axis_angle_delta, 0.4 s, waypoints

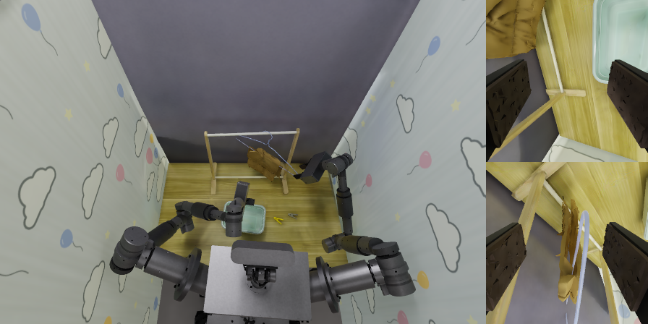R 495 -201 265, 26 44 -86, -87 49 -1, 55. L 319 65 325, 51 -9 -86, -84 15 -52, 55. Camera -153 48 1424, 51 2 -86, 6 -100 1

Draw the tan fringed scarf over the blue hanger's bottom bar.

right position: -0.7 -1.4 3.5; rotation: 0.48 -0.73 -0.48 0.5; gripper: 5.4
left position: 0.0 0.0 0.0; gripper: 5.5
